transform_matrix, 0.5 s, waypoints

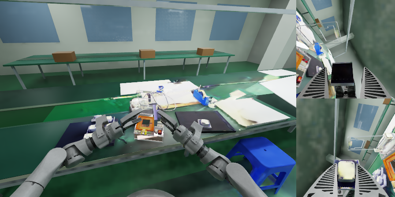R 396 -39 286, 65 70 28, 44 -5 -90, 53. L 381 70 297, 53 -82 21, -46 -8 89, 104. Base. Camera -117 26 685, 87 0 -50, 0 -100 1
right matrix: 0.618 0.437 0.653 0.396 -0.709 -0.048 0.703 -0.039 0.338 -0.898 0.280 0.286; gripper: 0.053
left matrix: 0.710 -0.459 0.534 0.381 0.567 -0.076 -0.820 0.070 0.417 0.885 0.206 0.297; gripper: 0.104
base: 0.000 0.000 0.000

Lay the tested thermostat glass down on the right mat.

right matrix: 0.587 0.361 0.724 0.430 -0.673 -0.280 0.685 -0.082 0.450 -0.889 0.079 0.259; gripper: 0.047
left matrix: 0.654 -0.425 0.626 0.377 0.567 -0.273 -0.777 0.122 0.501 0.863 0.062 0.271
